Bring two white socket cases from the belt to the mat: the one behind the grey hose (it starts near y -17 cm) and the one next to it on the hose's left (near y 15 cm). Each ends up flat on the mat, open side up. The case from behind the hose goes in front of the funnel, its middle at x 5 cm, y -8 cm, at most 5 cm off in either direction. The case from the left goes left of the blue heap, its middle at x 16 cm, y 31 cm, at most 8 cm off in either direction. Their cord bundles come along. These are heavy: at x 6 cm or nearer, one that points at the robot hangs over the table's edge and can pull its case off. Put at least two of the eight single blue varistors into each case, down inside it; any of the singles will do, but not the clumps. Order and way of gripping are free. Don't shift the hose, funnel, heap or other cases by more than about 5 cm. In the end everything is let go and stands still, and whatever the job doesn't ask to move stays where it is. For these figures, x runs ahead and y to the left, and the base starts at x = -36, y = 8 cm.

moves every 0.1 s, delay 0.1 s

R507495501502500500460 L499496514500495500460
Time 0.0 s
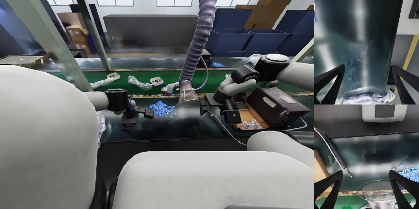C546 R563591321500600501400500501089e623535260 L470615320500600499502499400089e416529268

R514490501505500500460 L498492528500491500460
R520483503507500501460 L496489548500486500460
R522481503508500502472 L498488557500483500473
R523479504509501501488 L499489565501479500489e524513541
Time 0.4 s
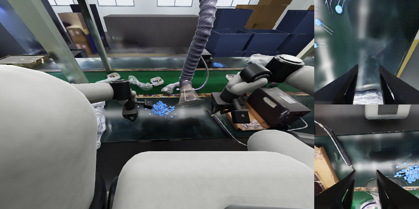C546 R571586322501600509400501500029e624543255 L467612338499600500521500402030e420533277

R523482502508501501500 L502492564500476499500e531510544
R523488498505499501500 L502493567500476499500
R523490496503499501500 L504493566500477499500
R525482500506501500500 L504495559500480499500
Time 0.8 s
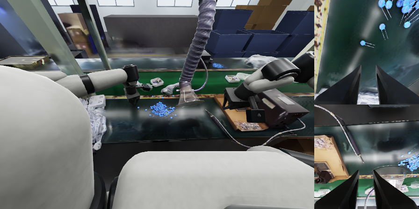C546 R579583323500598519400500500026e623550248 L464613362499600500551501414027e431539292

R526478502508502500500 L505495552500482499500
R516489499504500501500 L505495539500488499500
R510500497500499500500 L507493529501493499500
R504497499 L508494516
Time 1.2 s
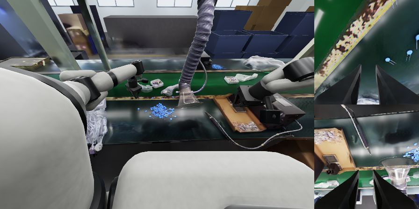C547 R588579323500596528400500503026e621553242 L463617380499600499569500428027e446544303

R501497500 L504495506
R499501499 L503495502
L501495502
R499497500 L501495502
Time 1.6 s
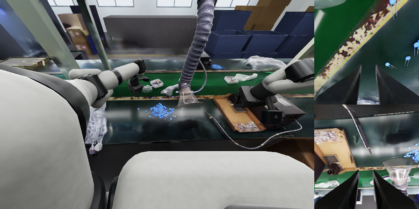C547 R589579323500596529400500503026e620553241 L465617382500600499570499429027e450543305

R499498499 L501495502
R499498499 L500496502
L500497501
hold
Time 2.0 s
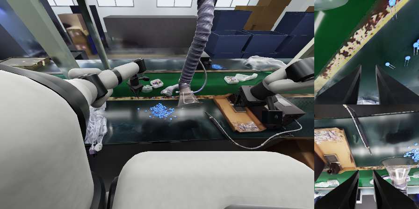C547 R589578323500596529400500502026e620553241 L465616382500600499570500429027e450543305

B505501496
B510502491
B514502487
B518503486
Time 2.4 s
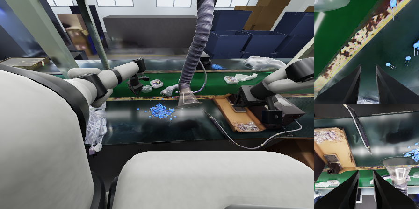C547 R587578322500596529400500502026e618553240 L462616382500600500570500429027e448543305

B519504485
B519504484
B520504485
B520504485
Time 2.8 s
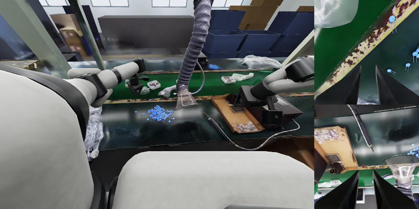C546 R589578326501596529400500503026e620552244 L465615386500600500570500428027e450542309

B520504484
B520504484
B519504484
B519504485
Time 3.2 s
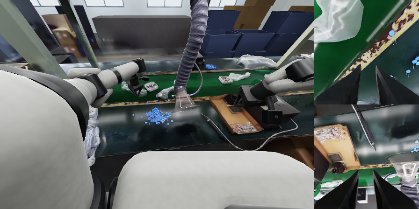C546 R589572323500596529400500502026e620547241 L464609383500600500570500429027e450537305

B519504485
B519504485
B519504485
B519504485
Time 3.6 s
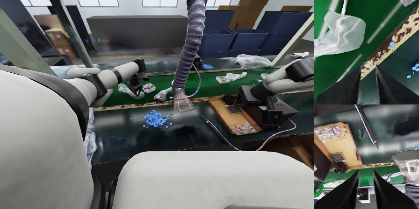C546 R591579324500596529400500502026e623554243 L467616384500600500570500429027e453544306

B519505485
B520505484
B520505484
B520504484
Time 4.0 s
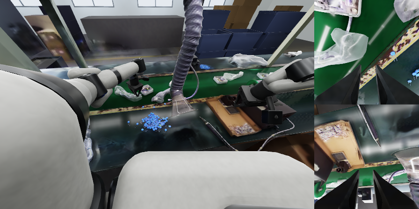C547 R588581322500596529400500501026e621556241 L463618380500600500571500430027e450546303

B519504485
B519504485
B519504485
B519504485
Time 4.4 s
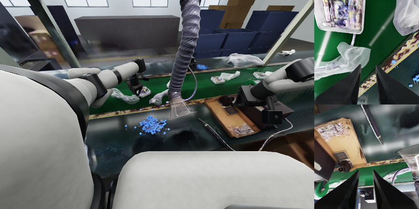C545 R588575328500596529400500500026e621550247 L463612386500600500571500430027e450540308

B519504484
B520504484
B519504484
B520504485
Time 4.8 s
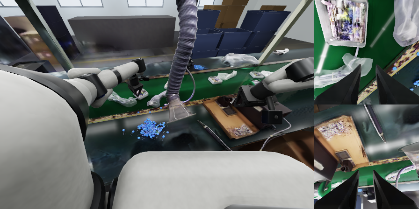C547 R590580325501596529400500502026e622555243 L466617385500600500570500428027e452545308

B520504485
B520504485
B519504485
B519504485
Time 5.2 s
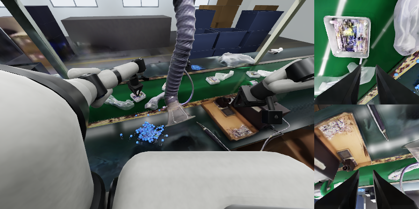C546 R588577321500596529400500502026e620552240 L464614381500600500570500429027e450542304

B514503489
B510502494
B505501498
hold
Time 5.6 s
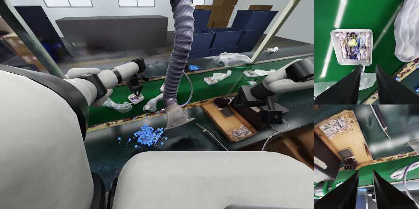C547 R594578325500596529400500501026e627553244 L470615384500600500571500429027e456543307

hold
hold
L504509498
L509519496499501500500
L508529496
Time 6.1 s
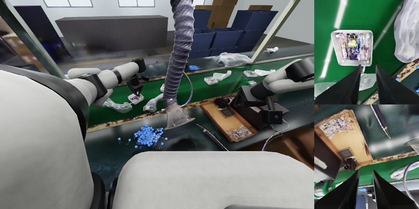C547 R594578325500596529400500501026e627553244 L471616384500600500570500429027e457544307

L504534496
L498528498
L497519499
L497510500
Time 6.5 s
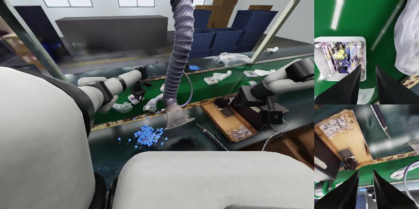C547 R594578325500596529400500501026e627553244 L473627382501600498570498429027e459550307

L500506501
L499503501
L498503500
L497503500
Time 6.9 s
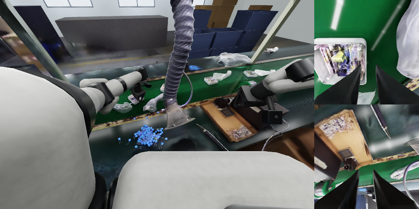C547 R594578325500596529400500501026e627553244 L473628382501600498570498428027e459551307

L497502500
L497502500
L497502500
L498501500
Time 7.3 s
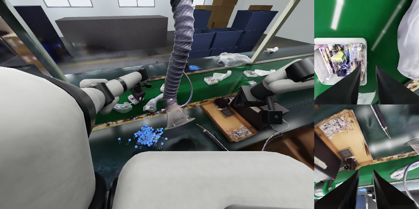C547 R594578325500596529400500501026e627553244 L473629382500600498570499428027e459551307

hold
hold
hold
L500499500500500500473
L500499500500500500473
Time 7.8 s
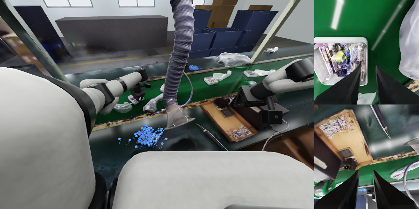C547 R594578325500596529400500501026e627553244 L472629382500600498570499429020e459551307

L500499500500500500487
hold
hold
hold
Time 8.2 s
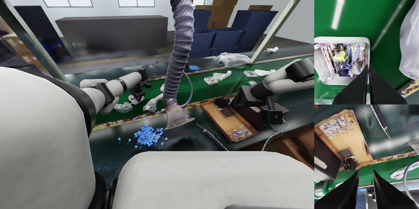C547 R594578325500596529400500501026e627553244 L472629383500600499570499429002e459551307

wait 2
L500493499
L500487498
L500474490500503500498
L500461483501505500498
L496460468501511500498
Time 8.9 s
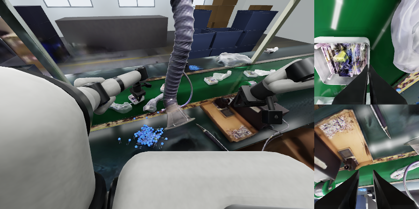C547 R594578325500596529400500501026e627553244 L474622378500600498566498425002e452547303

L491466455501516500498
L487474443500519501498
L484478442500519502498
L482481443500521501498
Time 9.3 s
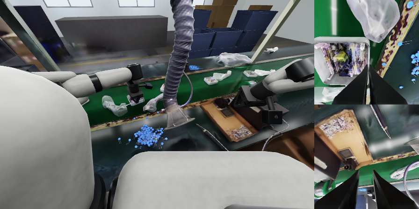C547 R594578325500596529400500501026e627553244 L473612360501600498547498412002e436539292

L481484444501524500498
L476488444501525501498
L472490444501525501498
L466492448502525501498
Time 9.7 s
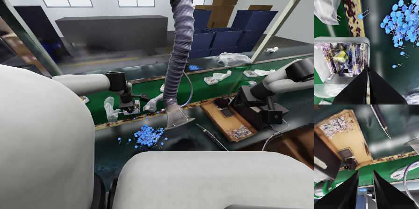C547 R594578325500596529400500501026e627553244 L466608333501600496506496400002e422523268

L462493450503526501498
L457497453502527501498
L455499455501528501498
L453505460501529501498
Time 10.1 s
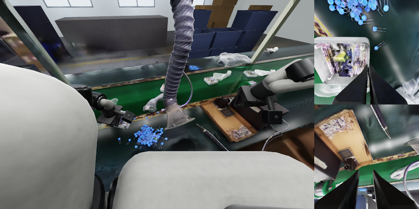C547 R594578325500596529400500501026e627553244 L452608313501600498464498407002e421510245

L451511463501528501498
L450520468500527501498
L454525471500527501498
L465531479500520501498e496509508
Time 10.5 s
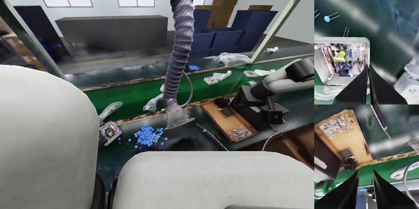C547 R594578325500596529400500501026e627553244 L435613301499600500432499426002e423505237

L479535485499514499498
L493526497500508499498
L500516504501503499498
L502509503
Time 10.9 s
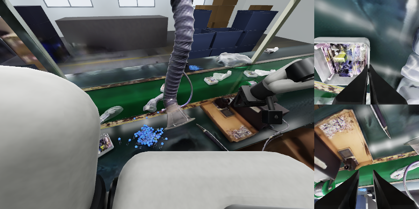C547 R594578325500596529400500501026e627553244 L426626295499600498421498439002e421509241

L499506502
L499502501
L499501501
L499500502
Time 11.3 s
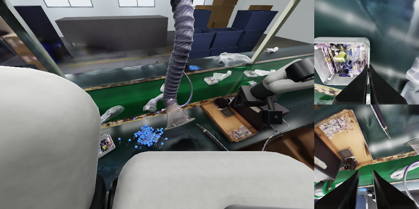C547 R594578325500596529400500501026e627553244 L427628295500600498420499439002e421510242

L498500502
L499500502
L499500502
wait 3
L499498501501500501525
L499496500501500501525
L502485499500500500519
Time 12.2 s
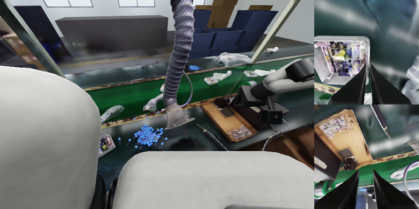C547 R594578325500596529400500501026e627553244 L426628296499600499421498439024e421510242

L503475499
L517475508500511499500
L528480518500521500500
L545491525500531499500
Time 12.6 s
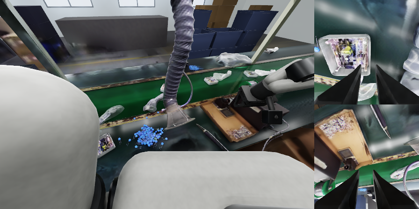C547 R594578325500596529400500501026e627553244 L430620299499600499414498449026e421509242

L553499528500535499500
L550502526499533499500
L544501522499529499500
L530501515499521500500
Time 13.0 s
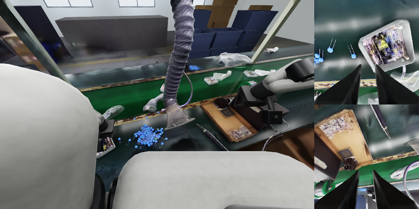C547 R594578325500596529400500501026e627553244 L447620309500600500401500487026e419514251

L520501508499514500500
L508500503499507501500
hold
L498499498
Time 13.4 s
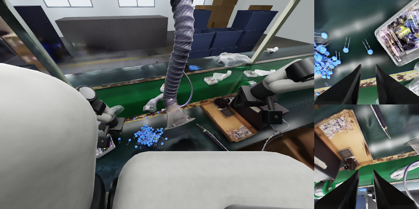C547 R594578325500596529400500501026e627553244 L455621313500600500400500504026e419519258

L498499498
L498499498
L499499499
hold
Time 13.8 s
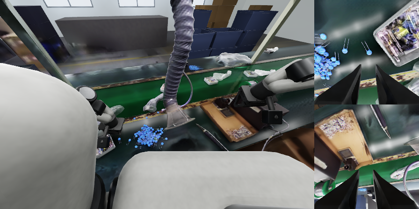C547 R594578325500596529400500501026e627553244 L454621313500600499400500504026e419519258

hold
hold
L500502499500507500500
L500505499501514500500
L503509499500521499500
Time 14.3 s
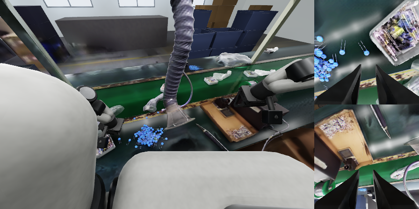C547 R594578325500596529400500501026e627553244 L453622313498600500401498514026e419520259

L504511498499526498500
L506516498500518498500
L507520496500508499500
L507517497499503498500
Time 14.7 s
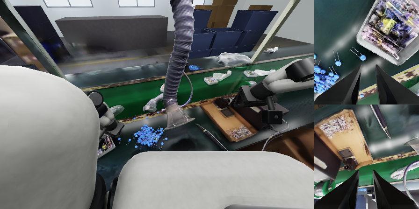C547 R594578325500596529400500501026e627553244 L452628312497600501407497538026e419523262

L506512499
L503507501
L503504501
L503502501
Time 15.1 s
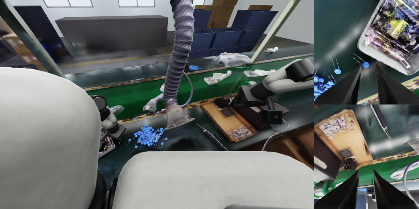C547 R594578325500596529400500501026e627553244 L454631312498600499408499539026e419526264

L502501501
L503501501
L503500501
hold
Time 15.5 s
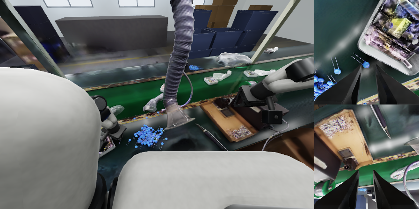C547 R594578325500596529400500501026e627553244 L454631312499600500408499539026e419526264

hold
hold
L500500500500500500481
L500500500500500500481
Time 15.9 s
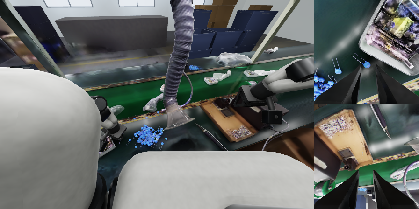C547 R594578325500596529400500501026e627553244 L454631312499600500408499539016e419526264

L500499500500500500491
hold
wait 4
L500489499
L500479500
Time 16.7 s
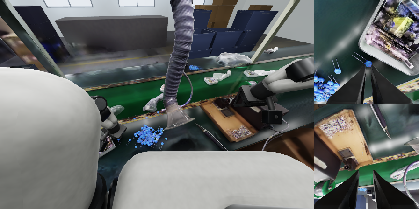C547 R594578325500596529400500501026e627553244 L454631312499600500408499539010e419526263

L491467495500496500500
L480461491501493501500
L461472483501486501500
L450488476500481501500
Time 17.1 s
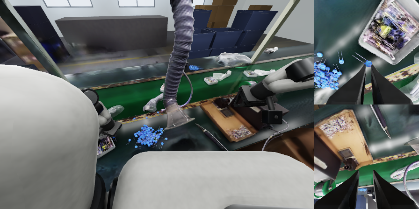C547 R594578325500596529400500501026e627553244 L449620310500600501405499532010e419519257

L460507479499484500500
L474518487500490501500
L491521494500496500500
L498518496
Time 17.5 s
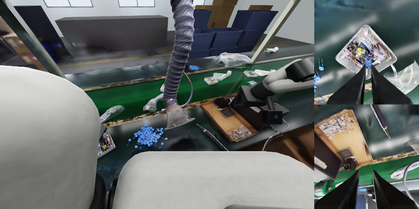C547 R594578325500596529400500501026e627553244 L435624302499600500401499513010e419514249

L499509501
L501503501
hold
hold
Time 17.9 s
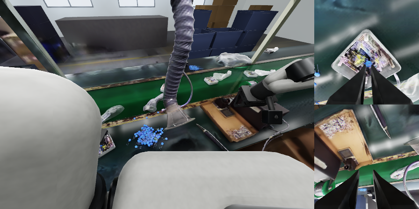C547 R594578325500596529400500501026e627553244 L435627302499600500401499513009e419515250

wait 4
L499498501500500500518
L499496501500500500518
L501485501500500500512
L503474501
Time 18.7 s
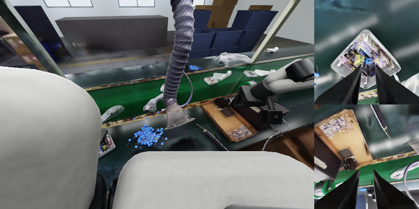C547 R594578325500596529400500501026e627553244 L435626302499600500401499513026e419515250

L524476506500506500500
L544485511501511500500
L562495512500514499500
L563499511499515499500
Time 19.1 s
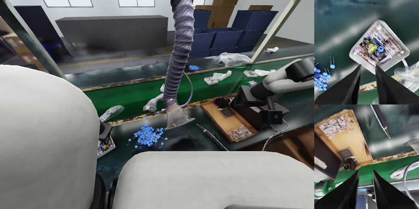C547 R594578325500596529400500501026e627553244 L449621305499600500403499523026e419516253

L557504512500514499500
L553507511500513499500
L533516505500508499500
L514524500499503499500
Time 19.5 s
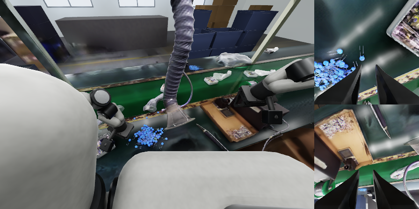C547 R594578325500596529400500501026e627553244 L467623310500600501408499538026e420523263

L497522499
L499515498
L502508500
L501505500
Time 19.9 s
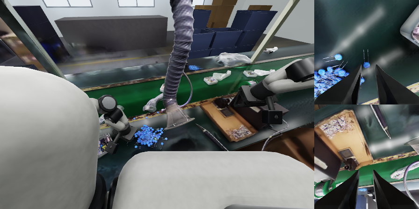C547 R594578325500596529400500501026e627553244 L468631310499600500408499539026e420528267

hold
hold
hold
hold
L501499500500500500481
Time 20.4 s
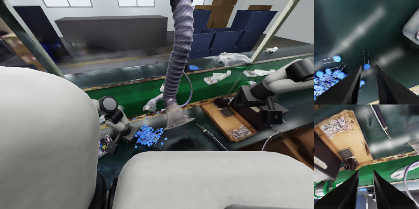C547 R594578325500596529400500501026e627553244 L468632310499600500408499539026e420529268

L501499500500500500481
L500499500500500500492
hold
hold
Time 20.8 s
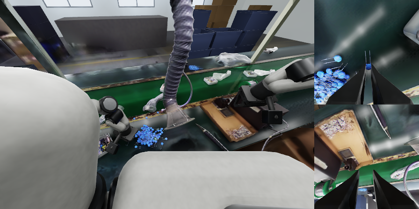C547 R594578325500596529400500501026e627553244 L468632310499600500408499539010e420529267

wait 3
L500489500
L500478500
L493467499500496500500
L485464499500493501500
L475475499501482502500
